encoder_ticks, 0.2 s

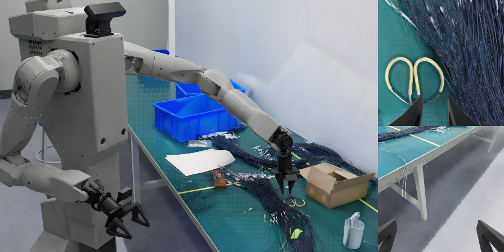R joints 30 -4 -4 124 -3 -26 0, 453 -260 117, 93 -2 -36, -1 -100 3, 89. L joints 67 44 -89 -58 26 40 48, 727 356 52, 15 -7 -99, -82 -57 -8, 27. Torso joints -301. Base. Camera 1238 -1206 915, -50 80 -34, 85 53 0
2388,2003,2005,3461,2010,1755,2052,89,2813,2549,1032,1383,2340,2507,2593,27,-301,0,0,2048

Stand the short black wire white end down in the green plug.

2388,2003,2005,3461,2010,1755,2052,89,2816,2587,1044,1297,2356,2572,2569,23,-301,0,0,2048
